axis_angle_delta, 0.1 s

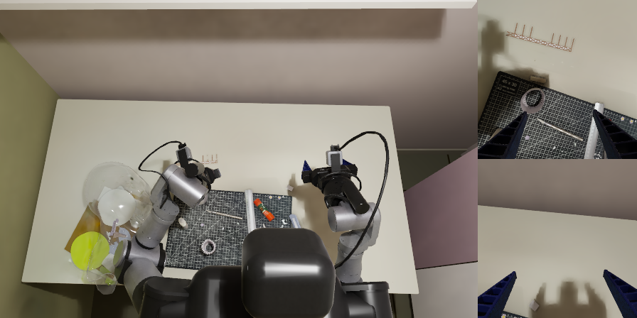R 442 -210 245, 81 13 -56, 15 -99 -2, 103. L 401 181 178, 40 -7 -92, 30 -93 20, 80. Camera 41 49 1354, 34 1 -94, 0 -100 -1

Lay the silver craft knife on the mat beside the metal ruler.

left position: -0.9 -0.7 -1.6; rotation: -0.11 0.66 0.74 9.5; gripper: 7.0
